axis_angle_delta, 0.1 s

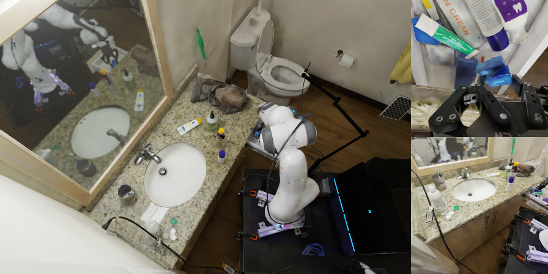R 501 96 -36, 7 40 -91, -97 23 3, 51. Camera -328 379 1484, 46 3 -89, 6 -100 -1

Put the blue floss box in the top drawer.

position: 1.3 -0.6 -2.5; rotation: -0.52 -0.82 -0.25 2.3; gripper: 1.2
